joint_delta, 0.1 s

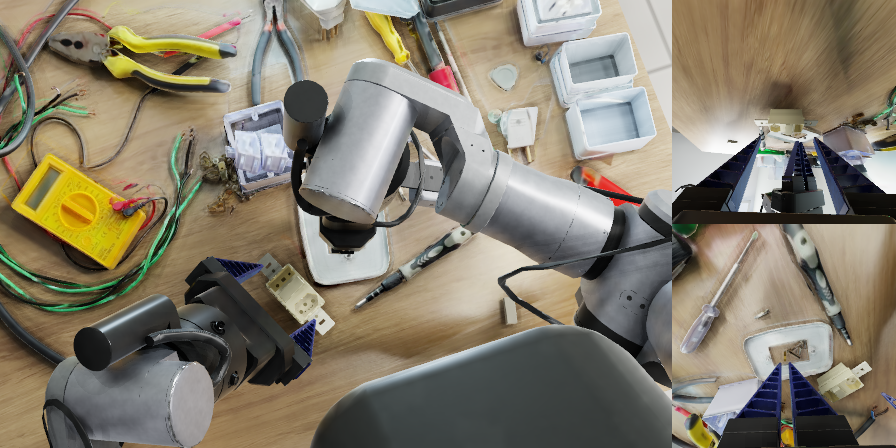R joints -43 -15 38 -86 -33 97 69, 345 -42 31, 0 0 -100, -95 32 1, 12. L joints 5 5 -13 -124 27 87 -43, 272 45 57, 22 -45 -86, 90 43 0, 77. Camera 143 29 1119, 17 -6 -98, -32 -95 0

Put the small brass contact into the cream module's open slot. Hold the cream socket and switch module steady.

R475475545516460466525498 L497529483514511473485499
